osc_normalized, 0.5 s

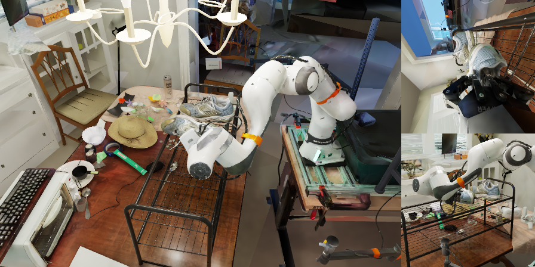R 579 173 393, 1 -95 -32, 10 32 -94, 19. Camera 555 1106 1171, 2 -77 -64, -100 -3 0

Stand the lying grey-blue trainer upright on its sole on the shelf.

[-0.100, -0.095, 0.158, 0.559, -0.162, -0.001, 1.00]
